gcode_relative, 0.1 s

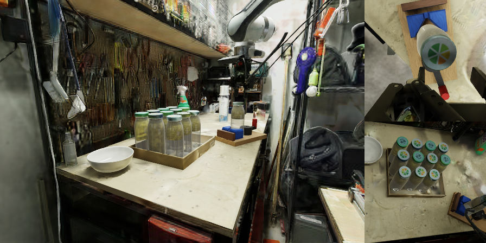R 471 -402 212, 3 -1 -100, 76 -65 3, 63. Camera 311 492 262, 46 -87 -19, -88 -47 -1

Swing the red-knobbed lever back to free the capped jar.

G91 G1 X-3.9 Y-7.4 Z-7.0 A0.0 B-0.1 C4.2 S63.5
